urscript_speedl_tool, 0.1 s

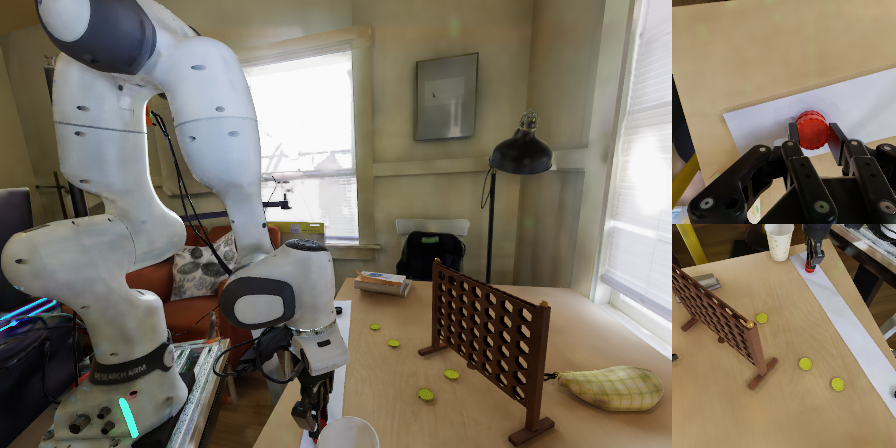R -57 456 427, -1 100 0, 34 1 94, 31. Camera 492, -1 19 98, 100 5 0

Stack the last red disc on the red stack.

speedl(in_tool([0.005, -0.001, 0.001, 0.00, 0.00, 0.00]), a=5)
rq_move(255)
